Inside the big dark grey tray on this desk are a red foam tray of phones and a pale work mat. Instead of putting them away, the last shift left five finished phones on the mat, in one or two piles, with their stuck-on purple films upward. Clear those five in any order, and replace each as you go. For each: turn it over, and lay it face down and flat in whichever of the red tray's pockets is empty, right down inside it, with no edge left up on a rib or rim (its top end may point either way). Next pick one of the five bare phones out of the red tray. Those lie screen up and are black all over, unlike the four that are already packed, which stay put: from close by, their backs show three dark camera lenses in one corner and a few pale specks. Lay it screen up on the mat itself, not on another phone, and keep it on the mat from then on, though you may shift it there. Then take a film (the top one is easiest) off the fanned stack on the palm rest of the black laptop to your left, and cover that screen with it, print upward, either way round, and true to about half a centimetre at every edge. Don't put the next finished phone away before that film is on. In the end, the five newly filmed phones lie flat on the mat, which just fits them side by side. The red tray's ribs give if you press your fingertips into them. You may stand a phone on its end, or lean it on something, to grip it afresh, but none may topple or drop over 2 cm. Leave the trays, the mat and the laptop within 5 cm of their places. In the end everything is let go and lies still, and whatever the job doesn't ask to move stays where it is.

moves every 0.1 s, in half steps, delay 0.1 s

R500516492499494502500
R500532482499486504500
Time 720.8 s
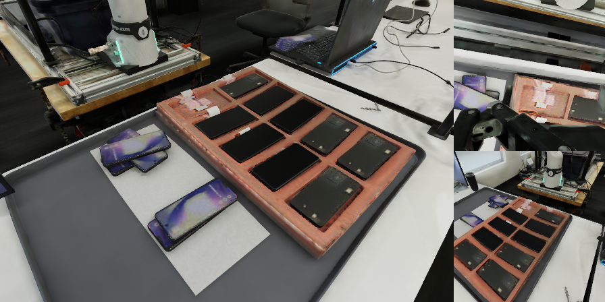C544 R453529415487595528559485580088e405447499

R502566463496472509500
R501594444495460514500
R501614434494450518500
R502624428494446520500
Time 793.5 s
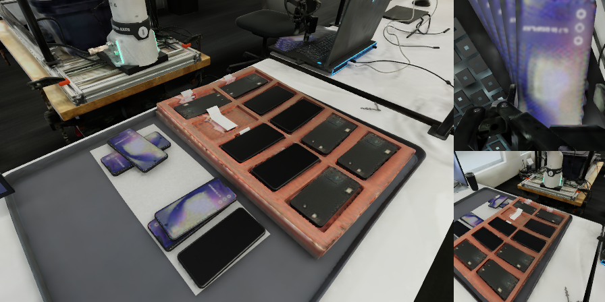C544 R585610539497600499470500595081e493482499

R510502500
R510502500
R506502501
R502502500
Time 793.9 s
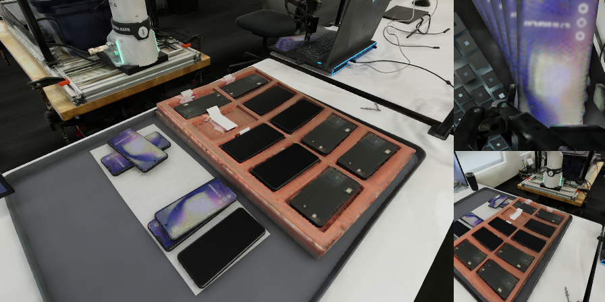C544 R587610539499600500470500595081e493482499

hold
hold
R496500499
R496500499
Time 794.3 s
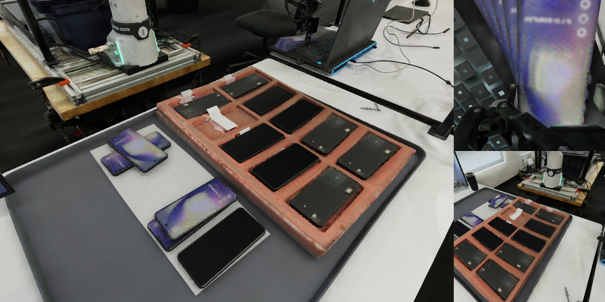C544 R587611539500600499470501595081e493482500

R496500499
R496500499
R496500499
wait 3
R495496497
R495496497
R495496497
R495496497
R495496497
R495496497
R495496497
R498496499
R500496500
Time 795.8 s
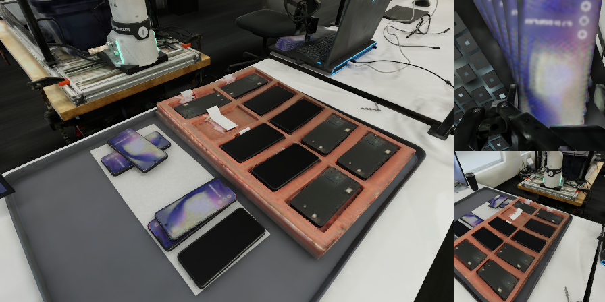C544 R586611538500600499470501595081e493482500

hold
hold
hold
R500500500502500501478
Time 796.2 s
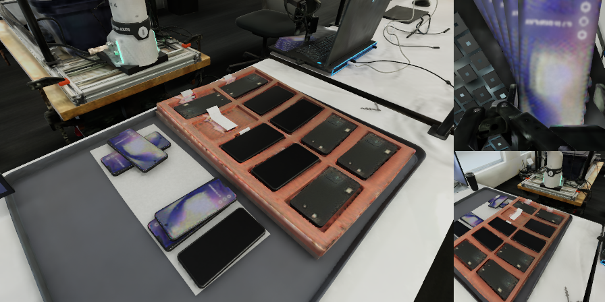C544 R586610538500600499470501595081e493481500

R500500500502500501478
R500500502502500501481
R497502505500500502490
R496504507500498502490
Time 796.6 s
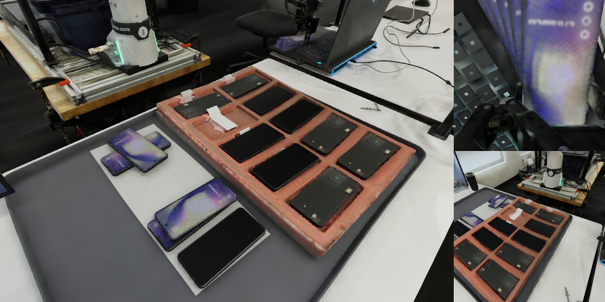C544 R587610538500600500471500596069e492481499

R497504505500498502490
R499504504
R499504502
hold
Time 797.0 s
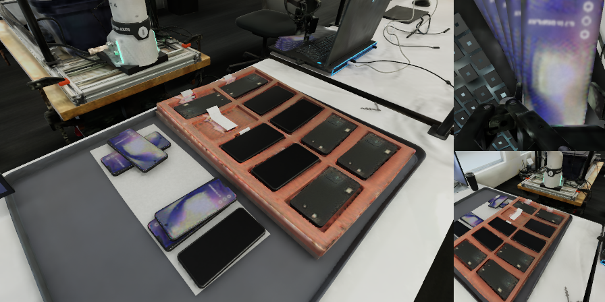C544 R586610538500600500470500595069e492481499

hold
hold
hold
hold
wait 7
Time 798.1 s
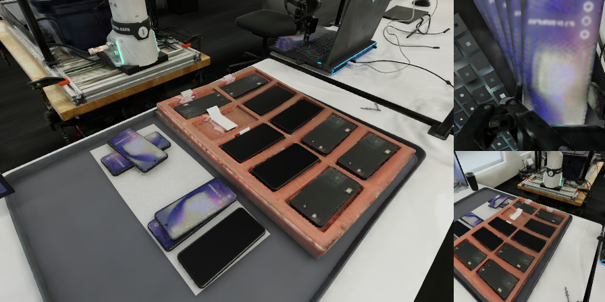C544 R586610538499600500470500595069e493481500

hold
R502490500
R502476500
R496444491
R489412480
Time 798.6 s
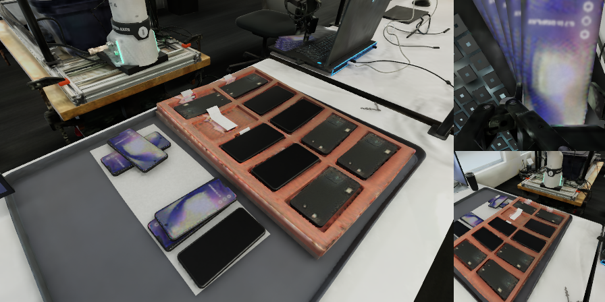C544 R586609538498600500470500595069e492480499

R465406440499496496490
R438412404499494496490
R410438371499492496490
R392460355499492496490
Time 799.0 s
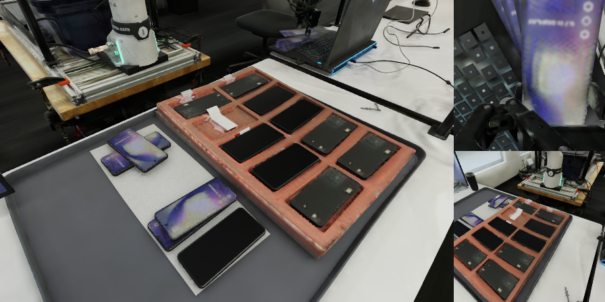C544 R582600529497600500468499595069e487473494

R388472354501492494490
R387478358500492492490
R391476359500490492490
R395474360500490490490
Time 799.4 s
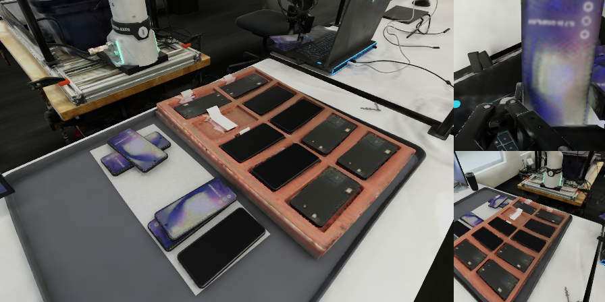C544 R568601507495600500465498594069e479464486

R403472356500490490490
R408472355500492490490
R416474351500492490490
R422474350497492488490
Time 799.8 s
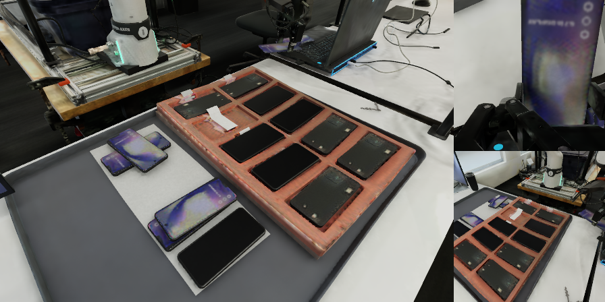C544 R555601483495600501460497592069e470457479

R429476348497490488490
R433476347497490488490
R440476348498490490490
R445478346498490490490
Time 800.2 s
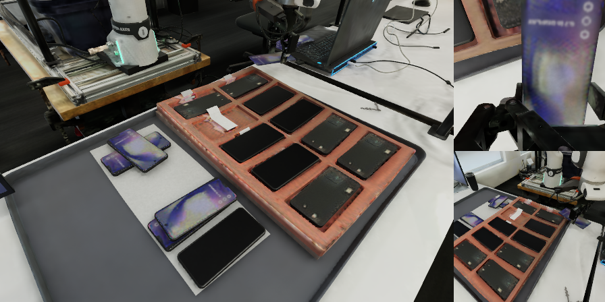C544 R545601459495600501456497590069e465455473

R450478347497490488490
R452480347497490488490
R452480347495490489490
R452482347496490491490
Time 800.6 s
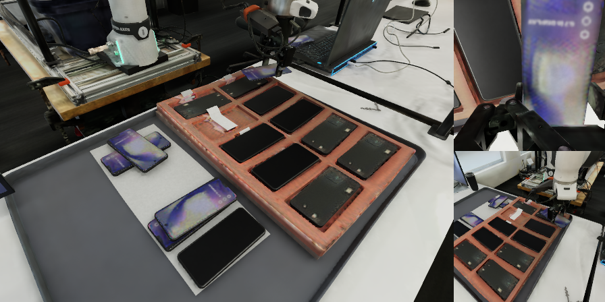C544 R538601439496600502452496588069e462454468

R456482346496490491490
R462482345496490491490
R467486341494490493490
R468490339494490493490
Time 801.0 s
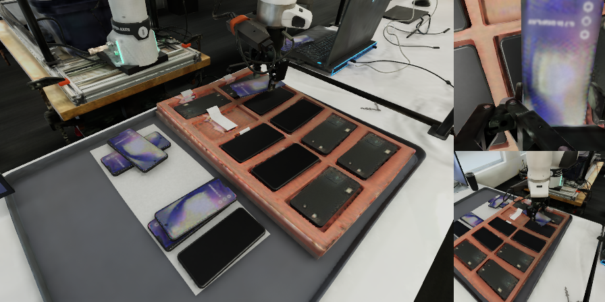C544 R530600416498600502448497586069e460455462

R466494339497490495490
R466494339497490497490
R466494337498490499490
R467494335498490499490
